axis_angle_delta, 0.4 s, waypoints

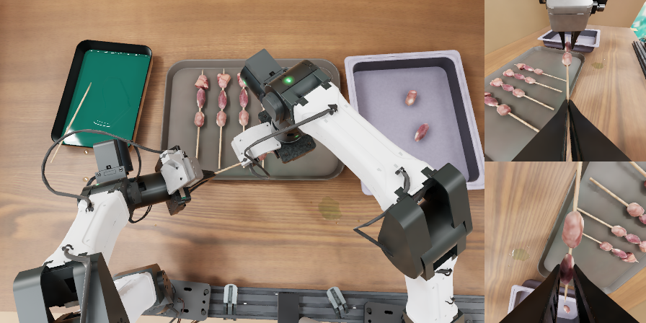R 308 33 117, 0 2 -100, 85 53 1, 19. L 237 175 101, 42 -80 -43, -89 -46 0, 3. Camera 32 53 880, 29 7 -95, 11 -99 -4

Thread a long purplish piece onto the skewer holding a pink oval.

right position: -0.2 0.2 0.0; rotation: 0.58 0.69 0.43 0.7; gripper: 0.7
left position: -0.1 -0.2 0.2; rotation: -0.97 -0.05 -0.22 1.2; gripper: 0.0
